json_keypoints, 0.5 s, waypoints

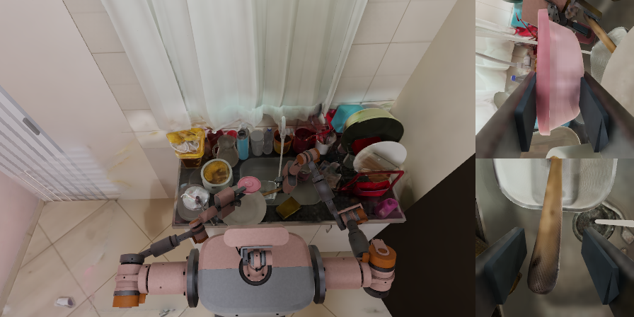R 524 -192 148, 2 20 -98, 100 -10 0, 43. L 449 21 266, 62 -74 -24, -35 1 -94, 27. Camera -173 28 1504, 55 1 -84, -2 -100 -3
{"right": {"points": [521.2, -215.4, 266.2, 492.6, -188.9, 148.4, 555.2, -195.1, 148.6]}, "left": {"points": [373.7, 109.9, 295.5, 440.3, 21.0, 244.3, 457.0, 20.6, 288.4]}}

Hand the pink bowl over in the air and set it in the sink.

{"right": {"points": [503.0, -227.2, 319.2, 481.3, -193.2, 201.8, 544.1, -197.0, 206.1]}, "left": {"points": [373.6, 109.8, 295.6, 441.3, 21.0, 247.1, 455.9, 20.6, 285.5]}}
